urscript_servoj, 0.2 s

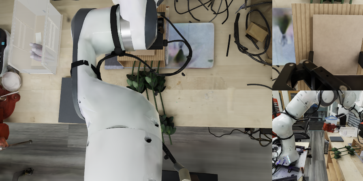R joints 10 45 -5 -72 5 118 5, 745 83 137, 0 1 -100, 3 100 1, 80. Camera 469 -8 865, 12 15 -98, 2 -99 -15
servoj([0.1729, 0.7914, -0.0938, -1.2602, 0.0887, 2.0633, 0.0884])
rq_move(25)

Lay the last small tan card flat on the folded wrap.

servoj([0.1782, 0.7879, -0.0974, -1.2664, 0.0815, 2.0650, 0.0938])
rq_move(0)
